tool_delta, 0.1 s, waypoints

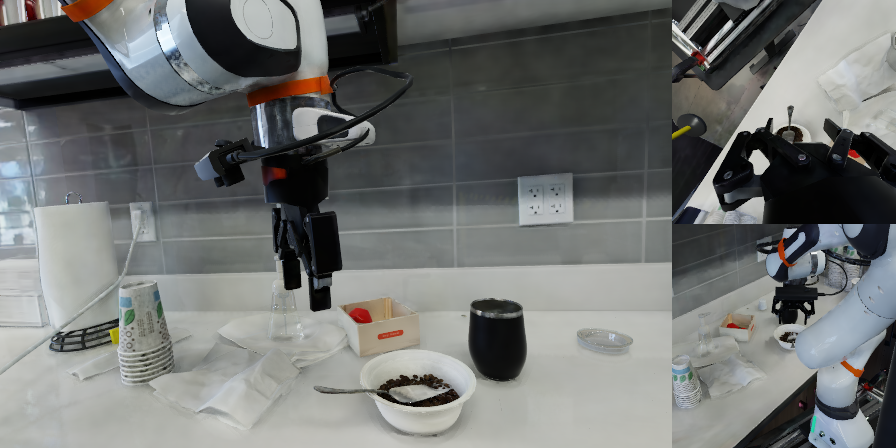R -44 126 405, -1 100 1, -43 -1 90, 84. Camera 322, -1 10 99, 100 7 0

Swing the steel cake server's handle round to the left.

R498498502502500501500
